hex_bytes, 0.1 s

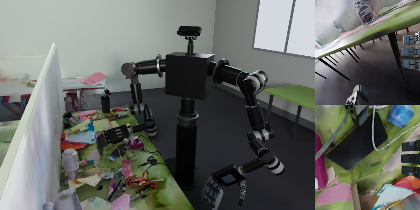R -282 849 1416, -3 92 40, 96 13 -23, 114, tips -109 -41 144, -160 -171 129, -135 -194 129, -108 -212 121. L 373 892 990, -12 33 -94, -98 9 15, 114, tips -111 41 144, -161 175 130, -135 196 130, -109 216 121. Base. Camera 878, 0 34 94, 100 0 0

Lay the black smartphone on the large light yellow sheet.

7EB7C78097FE7A07AD000800800800800800800800800800800800800800800800800800800000800800800800800800800800800800800800800800800
